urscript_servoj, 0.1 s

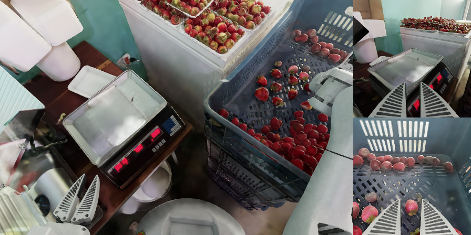R joints -17 3 17 -88 17 -69 -44, 704 -447 161, 55 -46 -70, -60 -80 6, 39. L joints 131 14 -11 -162 -16 16 10, 331 265 224, 91 1 -41, 0 -100 -3, 27. Camera 286 -23 767, 40 11 -91, 8 -99 -9
servoj([-0.3036, 0.0503, 0.2910, -1.5283, 0.3026, -1.2020, -0.7669]) # right
rq_move(173) # right
servoj([2.2790, 0.2440, -0.1966, -2.8300, -0.2797, 0.2752, 0.1829]) # left
rq_move(198) # left

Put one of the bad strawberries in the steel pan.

servoj([-0.3139, 0.0460, 0.2835, -1.5166, 0.2997, -1.1766, -0.7598]) # right
rq_move(170) # right
rq_move(195) # left
